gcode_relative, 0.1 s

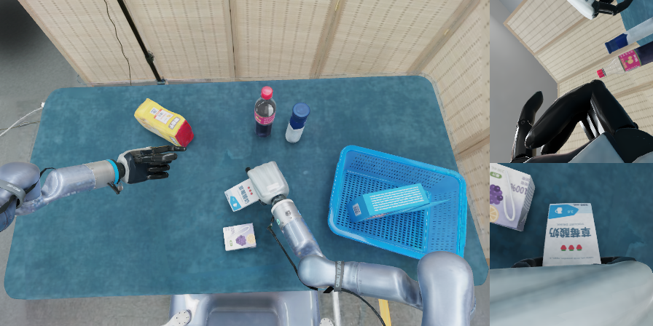R 448 -49 89, -1 38 -93, 90 40 15, 61, tips -15 86 126, -27 136 141, -30 78 91, -45 81 82, -56 79 62. L 495 145 241, 32 -92 23, 54 -1 -84, 82, tips 14 78 133, 28 146 141, 27 78 85, 41 83 72, 58 79 64. Camera 235 -29 875, 35 2 -94, 1 -100 -2

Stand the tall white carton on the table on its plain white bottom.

T1 G91 G1 X-1.5 Y-3.9 Z3.5 A-2.9 B-1.6 C1.2 S15.2
T2 G91 G1 X0.0 Y0.0 Z0.0 A0.0 B0.0 C0.0 S88.8
